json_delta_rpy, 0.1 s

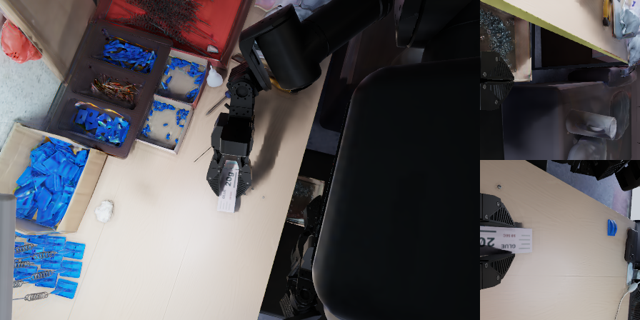R 222 -36 28, -8 68 -73, 99 13 0, 36. L 6 -68 -55, -4 -85 -53, -100 5 0, 2. Camera 178 30 772, 5 -18 -98, -97 -25 0

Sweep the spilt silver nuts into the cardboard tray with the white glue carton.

{"right": {"position": {"x": -10.7, "y": -1.0, "z": 0.0}, "grip": 0.23}, "left": {"grip": 0.00}}
